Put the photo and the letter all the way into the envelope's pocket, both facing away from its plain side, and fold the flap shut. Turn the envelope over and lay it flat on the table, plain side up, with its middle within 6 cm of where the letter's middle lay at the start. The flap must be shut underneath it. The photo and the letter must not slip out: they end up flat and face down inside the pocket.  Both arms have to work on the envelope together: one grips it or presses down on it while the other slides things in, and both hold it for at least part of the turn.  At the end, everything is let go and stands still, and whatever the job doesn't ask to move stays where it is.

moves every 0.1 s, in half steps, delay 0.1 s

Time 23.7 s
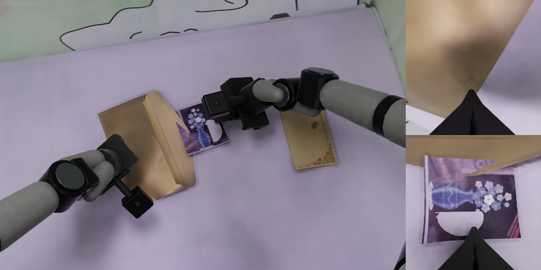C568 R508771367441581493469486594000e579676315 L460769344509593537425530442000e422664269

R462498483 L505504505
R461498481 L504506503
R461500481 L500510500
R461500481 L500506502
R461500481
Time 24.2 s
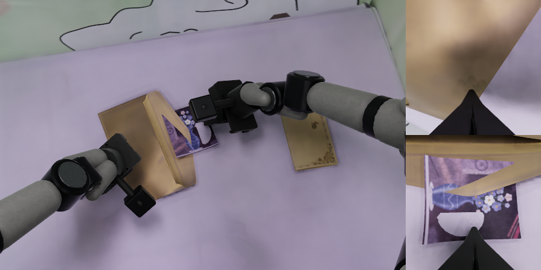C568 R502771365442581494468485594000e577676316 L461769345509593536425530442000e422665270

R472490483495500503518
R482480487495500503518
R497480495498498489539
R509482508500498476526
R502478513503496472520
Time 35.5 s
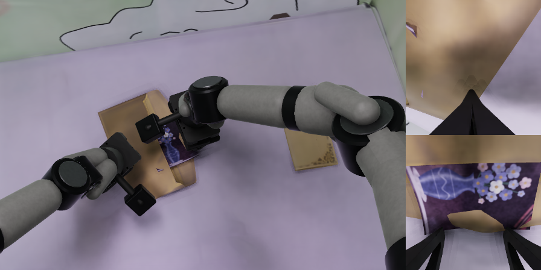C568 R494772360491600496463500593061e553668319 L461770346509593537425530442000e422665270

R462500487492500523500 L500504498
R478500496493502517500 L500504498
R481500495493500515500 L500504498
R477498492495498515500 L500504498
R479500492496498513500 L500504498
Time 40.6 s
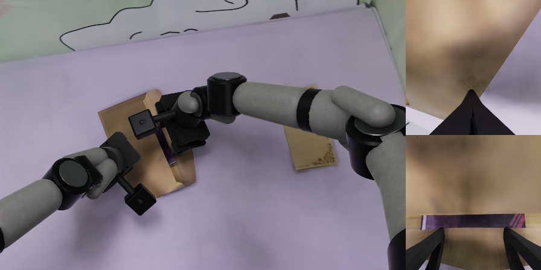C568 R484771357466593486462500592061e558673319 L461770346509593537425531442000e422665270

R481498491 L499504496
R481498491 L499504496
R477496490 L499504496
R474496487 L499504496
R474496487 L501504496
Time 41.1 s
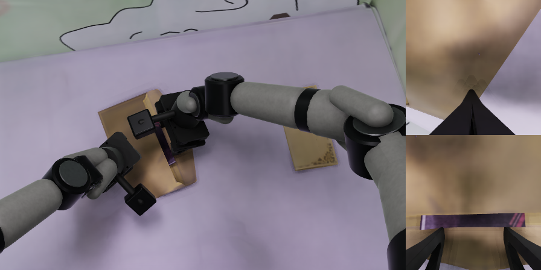C568 R484771357467594487463500593061e557673319 L461770346509593537425531442000e422666270

R474498487 L501504494
R476496488 L499504496
R476496488 L501504494
R476496486 L501504494
R476496486499498506500 L501504496
R476496486499498506500 L501504494
R476496486499498506500 L501504494
R476496488499496506500 L501504496
R476498488499496506500 L501504496
R474496485497496506500 L501504496
R476496486497498506500 L501504496
R476496486499498506500 L501504496
R476496486499498506500 L501504496
R486496489499496506500 L499504496
R493496495499496506500 L501504496
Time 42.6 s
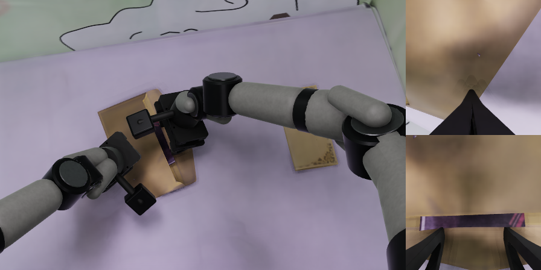C568 R484771357468594487463500593061e557673319 L461770346509592537425531442000e422666270

R499494496497498506500 L499504496
R497496495 L501504496
R491496492 L501504496
R487496492 L501504496
R481496491 L501504494
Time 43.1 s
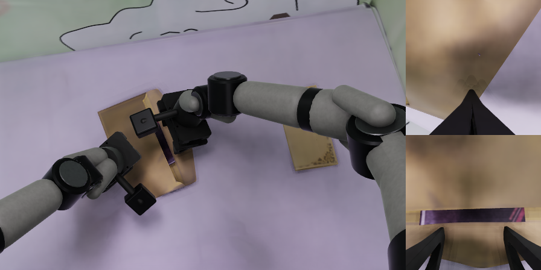C568 R485771358467593487463500593061e558673319 L461770346509592537425531442000e422666270

R476496488 L501504496
R474496487 L501504496
R472496485 L501504496
R469496482 L501504496
R469496482 L501504496
R468496484499496506500 L501504496
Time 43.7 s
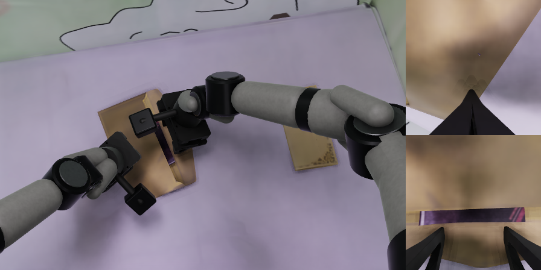C568 R485771358468594487464500593061e558673319 L461770346509592537425531442000e422666270

R468496484499496506500 L501504496
R470496483497496506500 L501504496
R470496483497496506500 L501504496
R469496482497496506500 L501504496
R469496482499496506500 L501504496
R470496483499496506500 L501504496
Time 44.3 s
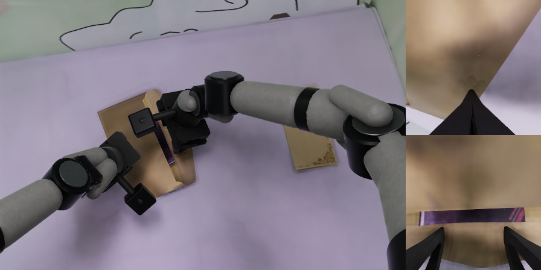C568 R485771358469594487464500593061e558672319 L461770346509592537425531442000e422666270

R469496482499496508500 L501504496
R470496483499496508500 L501504496
R470496483499496506500 L501504494
R470496483499496506500 L501504496
R470496483499496508500 L501504494
R491484494499496508500 L501504496
R511474506499496506500 L501504494
R536454512 L501504494
R544436514499500504500 L501504494
R546448506500500500505 L501504494
R551472501501502496505 L501504494
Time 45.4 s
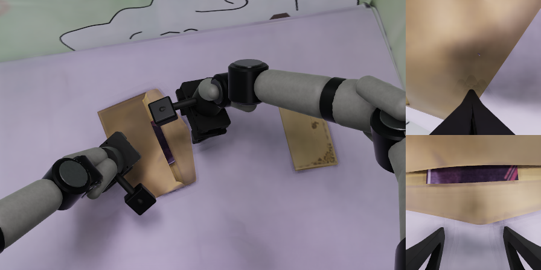C568 R496765362469595489465499594062e565666319 L461770346509592537425531442000e422666270

R542486493499502496500 L501504494
R542488493501502496500 L501504494
R543484497501502496500 L501504494
R539484499500502498500 L501504494
R543486499503502496506 L501504494
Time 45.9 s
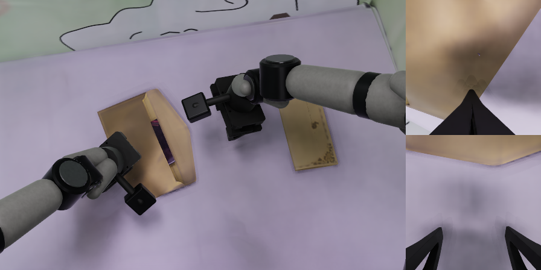C568 R514763363477597491469501595065e574660317 L461770346509592537425531442000e422666270

R543488497503502496506 L501504496
R539488499502502498500 L501504494
R540486501502502498500 L501504496
R541486499503502496500 L501504494
R536488500503502496500 L501504494
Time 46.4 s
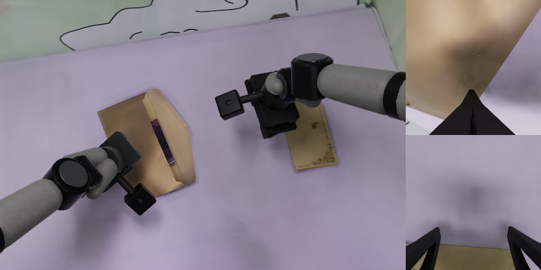C568 R531763364485599494473502596070e581655314 L461770346509592537425531442000e422666270

R536488502503502496506 L501504494
R542490501503502496506 L501504494
R538490501503502496500 L501504494
R542490503503500496500 L501504494
R536490504503500496500 L501504494
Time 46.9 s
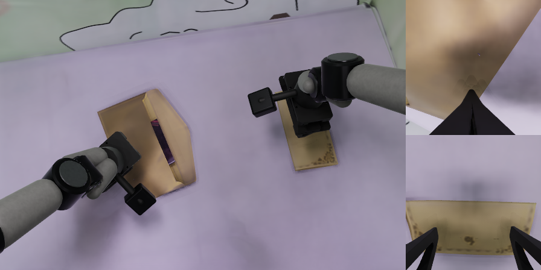C568 R547762365492600497479502598075e586651311 L461770346509592537425531442000e422666270

R534490502503500496500 L501504494
R510492500 L501504494
R504492503502498502506 L501504494
R502494502502498502506 L501504494
R504494501500496500500 L501504494
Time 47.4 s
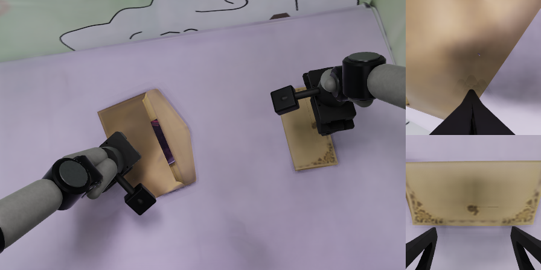C568 R558761366497600498482501598079e589649309 L461770346509592537425531442000e422666270

R502494502 L501504494
R493494503502496502500 L501504494
R491494503 L501504496
R490496500 L501504494
R488496500500496502500 L501504494
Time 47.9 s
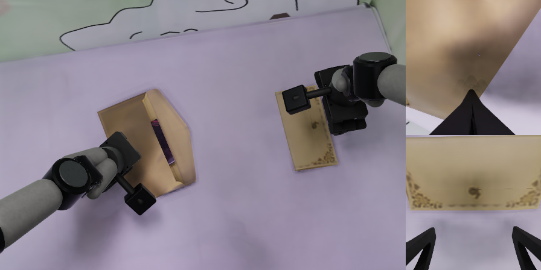C568 R564760366500600499483501599080e590649308 L461770346509592537425531442000e422666270

R488496500 L501504494
R487496502502498502500e506502499 L501504494
R483496503 L501504494
R476498498499498506500 L501504494
R467504490497494508500 L501504494
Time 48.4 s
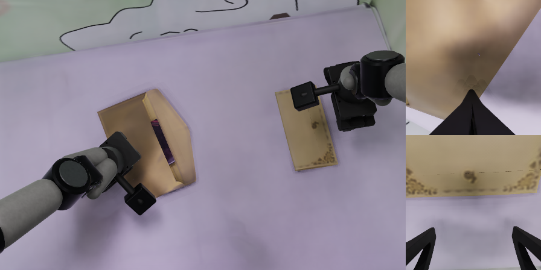C568 R568759368502600502485499599080e592648307 L461770346509592537425531442000e422666270

R467502492497494508500 L501504494
R466500494497494506500 L501504494
R466500494497494506500 L501504494
R474500496499496506500 L501504494
R482500497 L501504494
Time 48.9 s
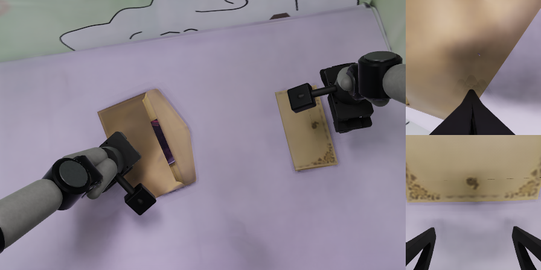C568 R566760367501600500483500599080e591648307 L461770346509592537425531442000e422666270

R494502499 L501504494
R496500501 L501504496
L501504494
L501504494
L501504496
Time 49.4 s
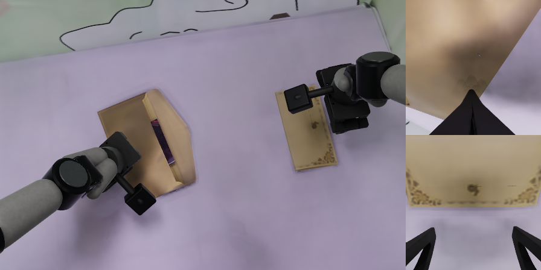C568 R564760367499600500482500598080e591649307 L461770346509592537425531442000e422666270

L501504494
R504520503 L501504494
R506536503 L501504496
R510544500 L501504494
R510538500 L501504494
R507526505 L501504494
R505520505 L501504494
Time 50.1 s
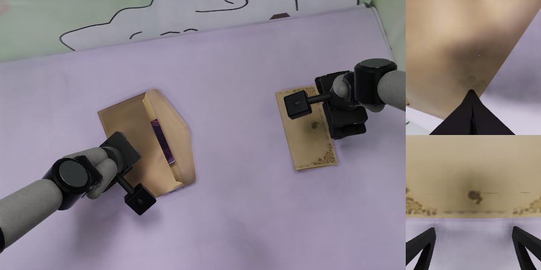C568 R565767366499600499482501598080e590654309 L461770346509592537425531442000e422666270

R505518505 L501504494
R505514505 L501504494
R506514503 L501504494
R503514505 L501504494
R504510503 L501504494
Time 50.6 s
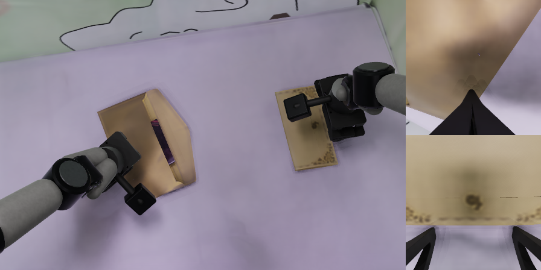C568 R565771367499600499482501598080e590657310 L461770346509592537425531442000e422666270

R504508503 L501504494
R505506505 L501504494
R504506503 L501504494
R504504503 L501504494
R506504503 L501504494
R504504503 L501504494
R504504503 L501504494
R504504503 L501504494
R504504503 L501504494
R504504503 L501504494
R504504503 L501504494
R506504503 L501504494
R504504503 L501504494
R504504503 L501504494
R504504503 L501504494
R504500503 L501504494
R502496502 L501504494
R487498502500502498500 L501504494
R475498502 L501504494
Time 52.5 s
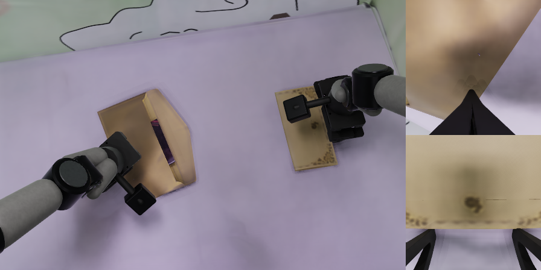C568 R565772367499600499483501598080e589658311 L461770346509592537425531442000e422666270

R457498503502504498500 L501504494
R441498502 L501504494
R435498503500504502500 L501504494
R438498504 L501504494
R445502501 L501504494
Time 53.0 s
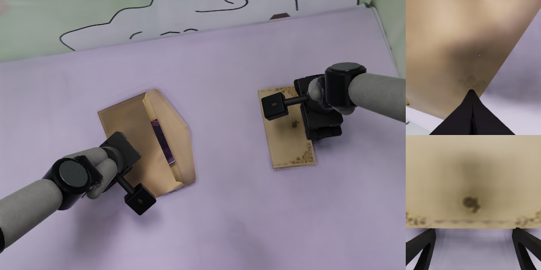C568 R554771368499600500485500599080e584659313 L461770346509592537425531442000e422666270

R448504497500502498500 L501504494
R447502501 L501504494
R446502505 L501504494
R446500507500496500500 L501504494
R448502505500494500500 L501504494
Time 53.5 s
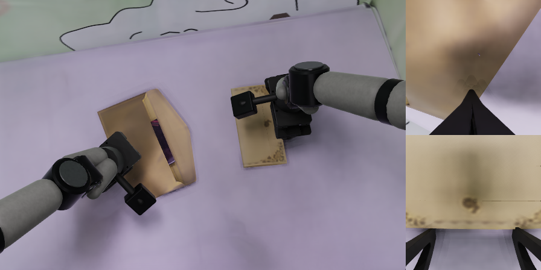C568 R540771368499600500485500599080e577661316 L461770346509592537425531442000e422666270

R450502508500490500500 L501504494
R450502510500486498500 L501504494
R452502510500484498500 L501504494
R450502510500482498500 L501504494
R456502509498482500500 L501504494
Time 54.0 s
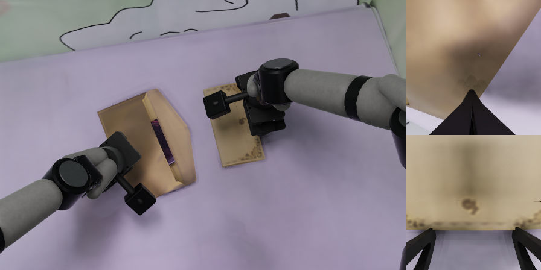C568 R527772370499600500475499597080e569664318 L461770346509592537425531442000e422666270

R462502508498484500500 L501504494
R468502509500484498500 L501504494
R468502509500484498500 L501504494
R481488505500490500487 L501504494
R497474504500498500487 L501504494
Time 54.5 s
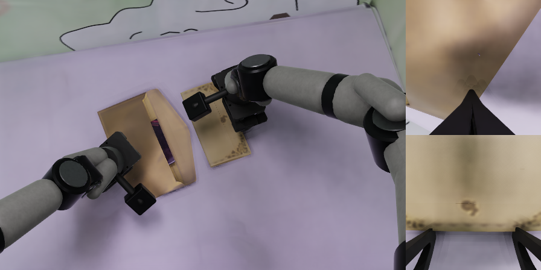C568 R517772372499600500462500593078e562665319 L461770346509592537425531442000e422666270

R502474500500500498475 L501504494
R496478501503502496483 L501504494
R489486494500502498491 L501504494
R489490492 L501504494
R492490497 L501504494
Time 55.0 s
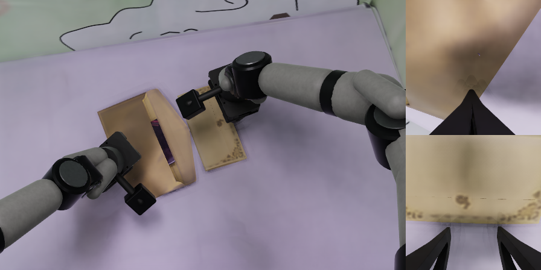C568 R514768372498600500462499592049e562663319 L461770346509592537425531442000e422666270

R492490497 L501504494
R490492496 L501504494
R490490496 L501504494
R496492497 L501504494
R502494500 L501504494
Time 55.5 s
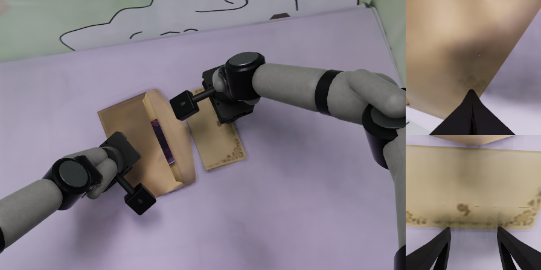C568 R512766371498600500462499592049e561662319 L461770346509592537425531442000e422666270

R504496501 L501504494
R504498501 L501504494
R504498501 L501504494
R504496501 L501504494
L501504494
L501504494
L501504494
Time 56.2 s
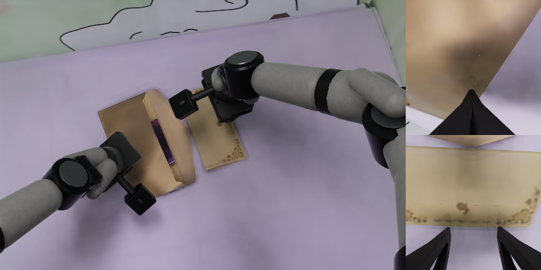C568 R512765371499600500462499593049e561662319 L461770346509592537425531442000e422666270

L501504494
L501504494
L501504494
L501504494
L501504494
R499512494500502500500 L501504494
R498520487500504500500 L501504494
R494524485500504500500 L501504494
R493524483500504502500 L501504494
R493514491 L501504494
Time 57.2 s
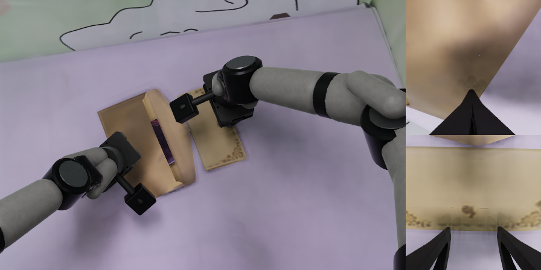C568 R512768369500600500465500594049e561663319 L461770346509592537425531442000e422666270

R497514495 L501504494
R498516498 L501504494
R497518495500502500500 L501504494
R498516500 L501504494
R499516504 L501504494
